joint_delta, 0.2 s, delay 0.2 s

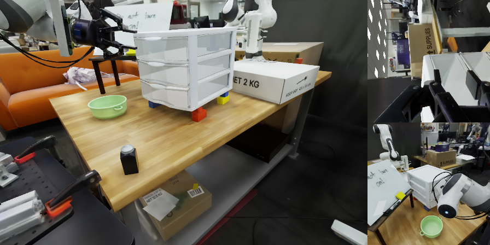R joints 2 9 31 -144 -82 92 61, 470 8 291, 46 -87 -17, -8 16 -98, 38. Camera 89 -474 315, 69 55 -46, 60 -80 -5

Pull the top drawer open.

R531585496530440397544499
